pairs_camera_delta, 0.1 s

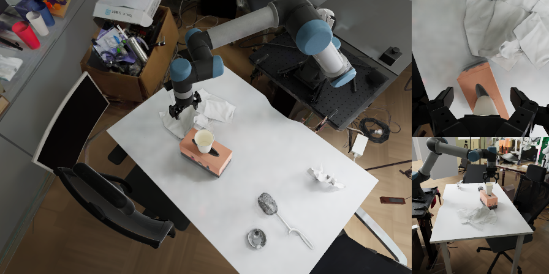R -86 -107 1184, 1 46 89, 83 -50 25, 85. Camera 1288, -1 -46 -89

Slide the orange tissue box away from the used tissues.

position x=-2 y=+47 z=+90 rotation rx=+0.1 ry=+0.0 rz=+0.0 grip=+1
